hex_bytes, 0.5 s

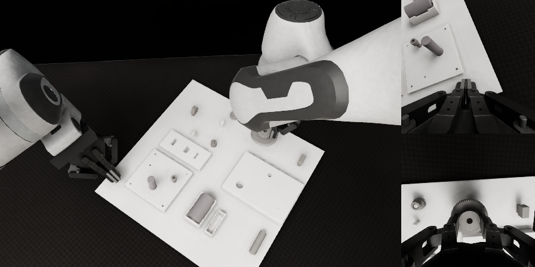R 151 704 421, 1 100 -3, 79 -3 -61, 31. L -194 741 321, 47 84 -27, -77 24 -59, 1. Camera 771, 0 87 50, 100 0 0

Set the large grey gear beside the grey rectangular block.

83D92A8838027F5803FEC8027FC802800800800FFF
